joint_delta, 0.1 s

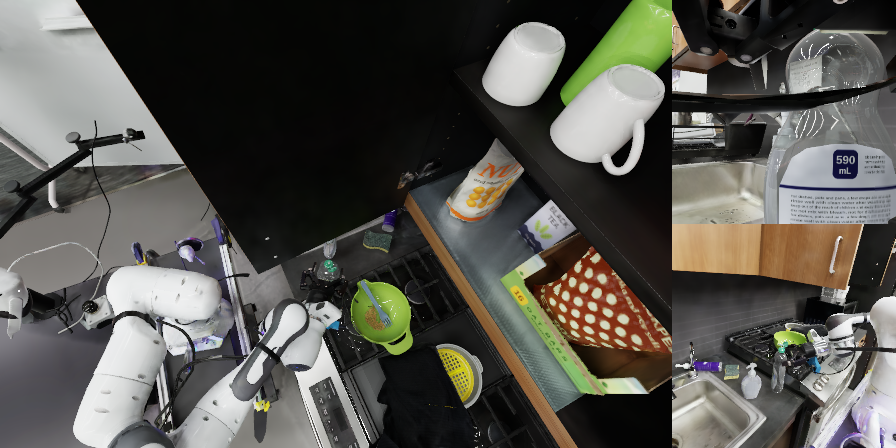R joints 60 -80 -125 -158 -10 166 -116, 410 19 303, 55 79 -28, 82 -58 0, 88. Camera 293 -342 1357, 17 42 -89, 93 -37 0

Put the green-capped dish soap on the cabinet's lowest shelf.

R499500500499500500500496
